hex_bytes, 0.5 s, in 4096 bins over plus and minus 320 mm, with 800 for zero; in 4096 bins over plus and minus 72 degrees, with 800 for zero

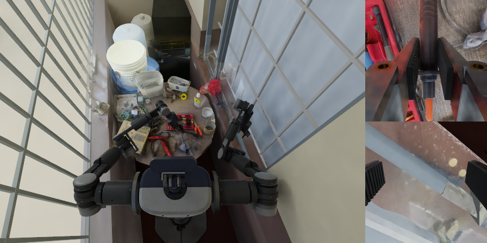R 391 1253 616, 3 100 2, -74 1 67, 74. L -13 1309 669, 41 91 -10, -26 1 -97, 16. Camera 1369, -1 87 50, 100 1 0

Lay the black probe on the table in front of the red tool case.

8008008008008008000267698277FD800800800DD3
